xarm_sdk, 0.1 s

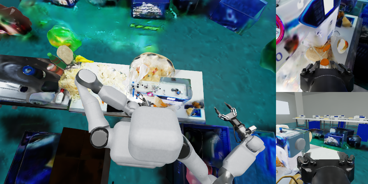R 295 -570 215, 84 47 -26, 49 -87 1, 88. L 279 -111 59, 29 -59 -75, -90 -43 0, 30. Camera 22 18 1155, 32 2 -95, 9 -100 1
right.set_servo_cartesian([295.3, -570.0, 214.9, 177.0, -75.0, 32.3])
right.set_gripper_position(849)
left.set_servo_cartesian([279.0, -111.4, 58.6, -179.8, -41.2, -64.5])
left.set_gripper_position(288)

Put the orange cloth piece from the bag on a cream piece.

right.set_gripper_position(850)
left.set_servo_cartesian([264.3, -49.0, 65.1, -180.2, -40.3, -66.7])
left.set_gripper_position(179)
